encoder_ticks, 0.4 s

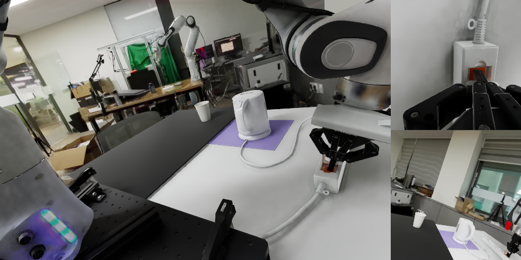R joints -37 52 -8 -98 29 137 -60, 455 -390 49, 3 27 -96, 11 95 28, 0. Camera -13 -417 381, 70 62 -35, 55 -79 -28
1628,2644,1961,934,2383,3601,1366,0

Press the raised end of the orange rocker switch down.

1644,2548,1939,886,2360,3551,1390,44
